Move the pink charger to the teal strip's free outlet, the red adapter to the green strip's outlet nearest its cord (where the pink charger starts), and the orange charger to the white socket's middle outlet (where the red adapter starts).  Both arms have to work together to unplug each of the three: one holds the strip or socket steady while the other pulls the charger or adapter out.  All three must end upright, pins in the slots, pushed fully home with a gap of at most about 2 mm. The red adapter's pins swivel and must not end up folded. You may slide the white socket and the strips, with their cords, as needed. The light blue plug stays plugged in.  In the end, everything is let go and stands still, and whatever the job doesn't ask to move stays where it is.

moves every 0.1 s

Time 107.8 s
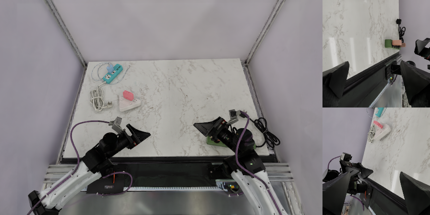C560 R536685335437512577545586524085 L475706330568533566547412495086

R507502502497503499500 L495501509502501504500
R513504505493507499500 L489501518505502508500
R522507507489511498500 L483501530508503513500
R525505506487512498500 L482494535513507515500
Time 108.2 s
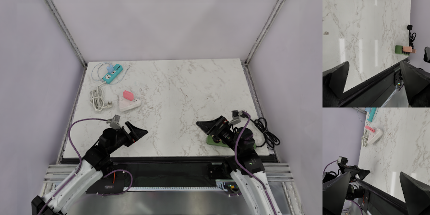C560 R541689338445519581548587512085 L469712336560542568557418501086

R520500502489509498500 L491484528515511512500
R519498500488508498500 L493477530519513512500
R519500499488507498500 L493475533522514513500
R517499499489506498500 L493476531520512511500
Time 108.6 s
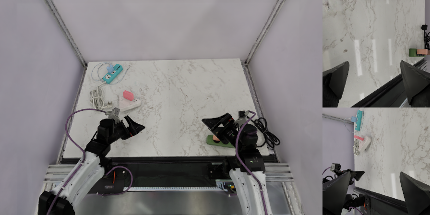C560 R549691341458531585550587493085 L464713345557547567568427493086

R520501500489508497500 L488478537520511513500
R519502497488507496500 L488478539521512514500
R516499497491505497500 L489478536520510513500
R520500498490507496500 L487479540521510515500
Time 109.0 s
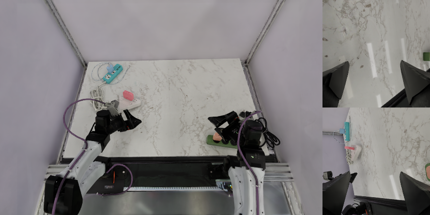C560 R557694342469544584549584475085 L459714354555549568576438483086

R520501497489507496500 L486481541521510516500
R516499496490506496500 L486479539520509514500
R519499496489507496500 L484480543520508515500
R521501496488508496500 L483481543521509516500
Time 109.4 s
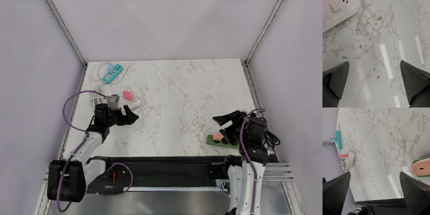C560 R563696341478554581547579460085 L453714363551550570583451474086

R521501496490508495500 L485481539519508514500
R524502496489510495500 L483481542519508516500
R525503494488510494500 L482481544520508517500
R522500495490509494500 L484481541518508515500
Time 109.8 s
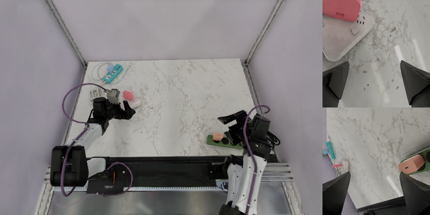C560 R570698341488565575543572445085 L448714373548550572588467465086

R526501495488510494500 L482483544518507516500
R526502493487511494500 L481483544519508517500
R524500493489510495500 L483483541518507516500
R528502491487512494500 L482483540517506515500
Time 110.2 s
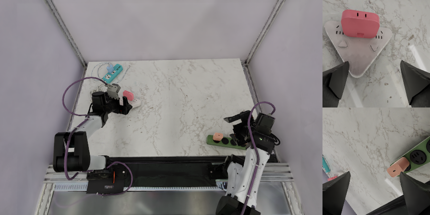C560 R577701340498574567537563431085 L442715383545550574589483458086

R531503489486513494500 L484482538517506515500
R535504487483515493500 L487481531514504511500
R538505485481516493500 L491482523512503508500
R538505483481516493500 L495482515509502505500
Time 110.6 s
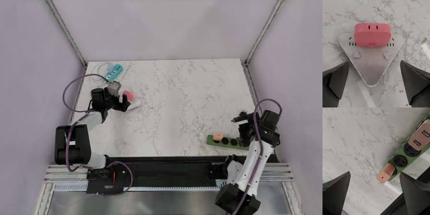C560 R585703337509583555528551419085 L440715389543549576589493454086

R538505482481516493500 L496483512508501503500
R539505481481517493500 L497484512507501502500
R538504481480517493500 L497484511507500501500
R539504481480517493500 L497485510506500501500
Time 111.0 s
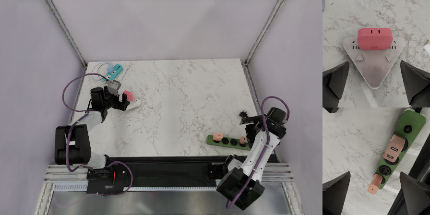C560 R597708332520592534514531406085 L439713391543547577588497453086

R538503482481517493500 L498490507504500501500
R529500485486514493500 L499495503
R526498487488513494500 L500498500
R523496488489512494500
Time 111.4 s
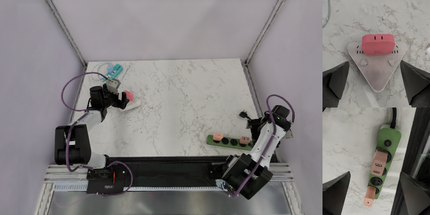C560 R605711329526595516503516401085 L438711392543545579588499453086

R523494489490511494500
R521495490490510495500
R515495491492508496500
R514493492494508496500
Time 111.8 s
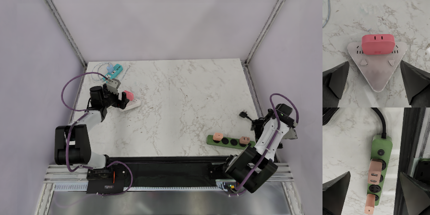C560 R610712327529596506496508400085 L438711392543545579588499453086

R513493492494507496500
R513494492494507496500
R513495492493507496500
R512494492494507496500
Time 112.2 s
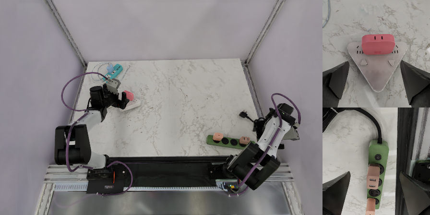C560 R612713326530595500491503400085 L438711392543545579588499453086

R510493493495506497500
R508492495497504497500
R506491496498503497500
R504491496498502497500
